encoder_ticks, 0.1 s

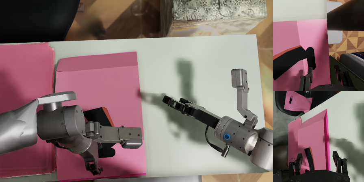R joints 19 70 -64 -129 115 0 -14, 326 -47 132, 50 71 -50, 8 -61 -79, 71. L joints -112 56 132 -134 -71 55 -25, 182 149 117, -23 -19 -95, -96 -9 25, 53. Camera 166 52 985, 21 0 -98, 1 -100 0
2267,2843,1323,580,3355,2052,1891,71,778,2680,3545,521,1238,2678,1759,53

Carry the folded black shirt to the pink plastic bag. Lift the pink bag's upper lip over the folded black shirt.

2267,2843,1323,580,3355,2052,1891,72,739,2680,3545,545,1265,2675,1692,72
